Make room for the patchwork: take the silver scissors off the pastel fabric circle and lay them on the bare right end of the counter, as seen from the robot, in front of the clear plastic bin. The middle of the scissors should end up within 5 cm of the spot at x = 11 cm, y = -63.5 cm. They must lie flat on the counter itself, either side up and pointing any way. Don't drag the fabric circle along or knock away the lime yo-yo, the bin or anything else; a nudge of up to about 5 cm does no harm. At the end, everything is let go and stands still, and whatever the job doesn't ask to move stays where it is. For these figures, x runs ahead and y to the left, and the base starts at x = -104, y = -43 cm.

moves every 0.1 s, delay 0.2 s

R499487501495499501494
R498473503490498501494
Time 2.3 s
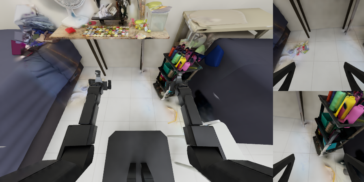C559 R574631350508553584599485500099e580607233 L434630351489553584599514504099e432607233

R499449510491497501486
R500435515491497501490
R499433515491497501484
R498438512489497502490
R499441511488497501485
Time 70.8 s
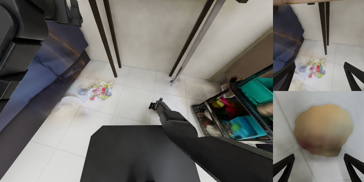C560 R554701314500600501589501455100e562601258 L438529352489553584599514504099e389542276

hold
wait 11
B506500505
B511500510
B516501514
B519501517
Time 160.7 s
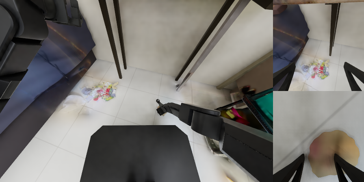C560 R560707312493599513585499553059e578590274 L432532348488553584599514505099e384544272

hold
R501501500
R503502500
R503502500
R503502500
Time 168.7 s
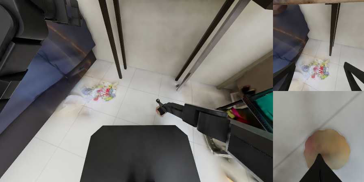C560 R559704312492599512584500554000e583589273 L432532348488553584599514505099e384544272

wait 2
R502504502
R504506503
R506505503
R501504505
R497505507
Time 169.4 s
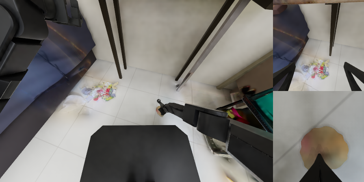C560 R562705311493599512585500553000e583589273 L432532348488553584599514505099e384544272

R498505507
R500503506
R500503504
R499503503
R496502504
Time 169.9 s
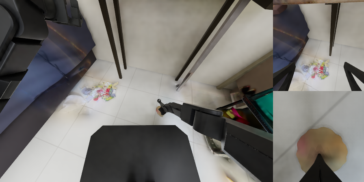C560 R563706312492599512585500553000e579589274 L432532348488553584599514505099e384544272

R494501504
R494502504
R495502503
R495502503
R496503500
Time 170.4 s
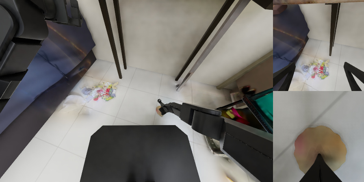C560 R563707313492599512585500552000e578590275 L432532348488553584599514505099e384544272

R498503499
R499502499
R499503498
R499503498
R500502499
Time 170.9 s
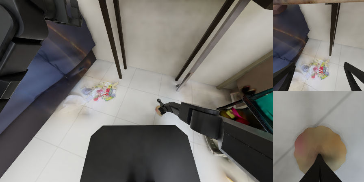C560 R562707314492599513585500552000e577590275 L432532348488553584599514505099e384544272

R500502498
R499502498
R499502499
R501502499
R499502498
R499502498
R499502498
R500502498
R500502496
R499502493
R497502491
R501503487
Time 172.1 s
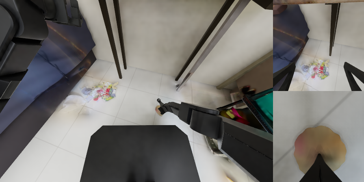C560 R562707314493599514585499552000e577590275 L432532348488553584599514505099e384544272

R505505484
R504504485
R501503486
R500503487
R501503486
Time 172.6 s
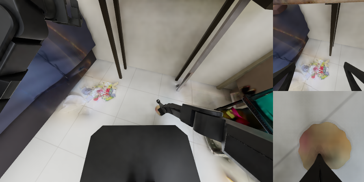C560 R560707311493599514585499553000e580590273 L432532348488553584599514505099e384544272

R502503486
R502503486
R502503487
R502503487
R503502487
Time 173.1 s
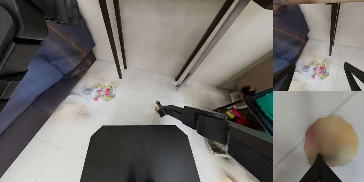C560 R559707308492599514585499553000e583591271 L432532348488553584599514505099e384544272

R503502487
R503503487
R502503490
R503503492
R504502494
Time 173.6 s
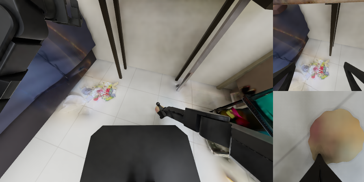C560 R559707304492599513585500553000e585591269 L432532348488553584599514505099e384544272

R505503494
R505503494
R506503494
R505503495
R503502496
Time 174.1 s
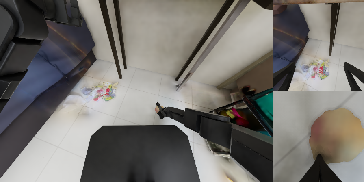C560 R559707304492599513585500553000e586591268 L432532348488553584599514505099e384544272

R502502496
R501502497
R501502498
R501502499
R501502499
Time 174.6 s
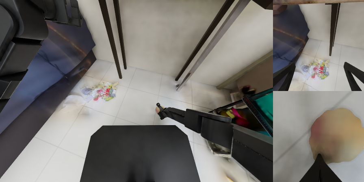C560 R560707303492599513585500553000e587591268 L432532348488553584599514505099e384544272

R501502499
R500502499
R499502499
R499502499
R499502499
R499502499
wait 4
R501496505500495500524
R502490511500490500524
R504488522501489500534
R507488533502491500519
R507488544503493499522
R508491543504494498515
R500494539503494499520
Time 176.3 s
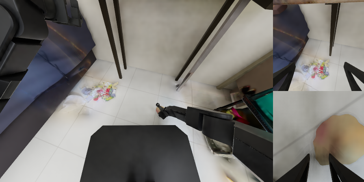C560 R561705304489599508576503565041e586589271 L432532348488553584599514505099e384544272

R500495536502495499514
R505495539503496498519
R509489541503495497513
R512492533503499495507
R510496524503500498500 Le497496501
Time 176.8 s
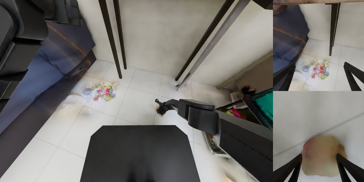C560 R559705315486599507567504574072e572587280 L433532348488553584599514505099e384544272

R509494522502498499513 L497502500
R506495522502498499513e490500511 L499503500
R505496524503500498507 Le497496502
R496491530504497500500 L499498500
R495495525503497500500 L499502500
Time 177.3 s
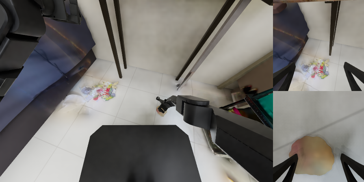C559 R569706320489599507566502575086e572589283 L438533348489553584599514504099e388544273

R496497522503498500500 L501504500e498498501
R496492526502496501514
R496494523502496501514
R498496526504499500508 Le497497501
R498492527503497500500 L500502500
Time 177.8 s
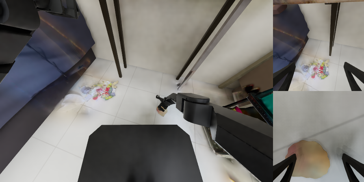C559 R564697324488599506563503578095e568582286 L434525348488553584599514504099e383534274

R498495522502497500500
R498496524504498500500 Le498497500
R493497512503499500500
R490497501
R482493494502498506500
